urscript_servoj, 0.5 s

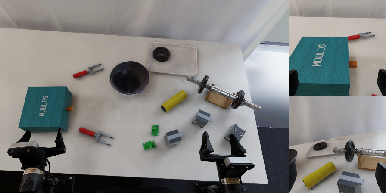R joints -4 0 2 4 6 9, 186 -283 208, 99 6 -8, 4 -97 -23, 100. L joints 2 2 0 5 20 -8, 178 329 173, 93 14 -33, 14 -99 -3, 100. Camera 17 0 867, 42 -3 -91, 4 -100 5
servoj([-0.0677, 0.0072, 0.0268, 0.0699, 0.1124, 0.1571]) # right
rq_move(0) # right
servoj([0.0277, 0.0283, 0.0010, 0.0955, 0.3527, -0.1340]) # left
rq_move(0) # left

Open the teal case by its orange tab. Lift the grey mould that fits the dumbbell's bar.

servoj([-0.0880, 0.3440, -0.1705, -0.0599, 0.2845, -0.0052]) # right
rq_move(16) # right
servoj([-0.1728, 0.4274, -0.0458, 0.1765, 0.0273, -0.0099]) # left
rq_move(68) # left
